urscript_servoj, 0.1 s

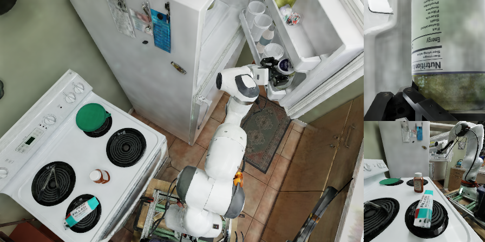R joints 3 7 -14 -97 -88 132 98, 720 -264 436, 50 -85 -16, 86 51 -4, 76. Camera 101 75 1159, 34 8 -94, 23 -97 0
servoj([0.0583, 0.1300, -0.2406, -1.6854, -1.5378, 2.3071, 1.7154])
rq_move(33)

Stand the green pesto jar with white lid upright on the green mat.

servoj([0.0853, 0.0486, -0.2397, -1.8019, -1.7903, 2.2791, 1.8589])
rq_move(149)
